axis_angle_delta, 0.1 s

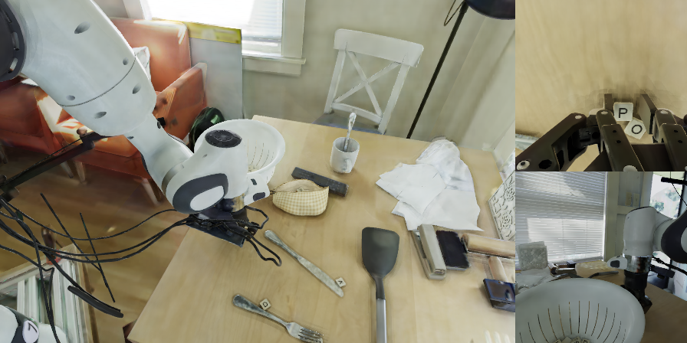R 480 64 15, -1 0 -100, -59 81 0, 30. Camera 328 -348 688, 35 63 -70, 87 -50 -2

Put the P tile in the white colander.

position: 0.2 0.0 0.0; rotation: 0.44 -0.81 0.39 0.3; gripper: 3.0
